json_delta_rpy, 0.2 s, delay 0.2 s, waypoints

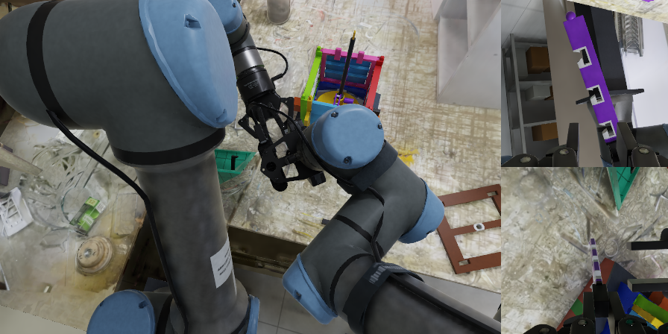R 384 56 254, 31 25 -92, 76 52 39, 11. L 416 103 229, -74 -54 -40, 52 -84 15, 28. Camera 91 7 885, 36 21 -91, 23 -96 -13

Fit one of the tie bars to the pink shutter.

{"right": {"position": {"x": -2.4, "y": -19.1, "z": 17.9}, "rotation": {"roll": 0.5, "pitch": 2.4, "yaw": -6.2}, "grip": 0.00}, "left": {"position": {"x": -5.2, "y": -5.5, "z": 1.5}, "rotation": {"roll": -2.7, "pitch": -5.9, "yaw": -3.7}}}
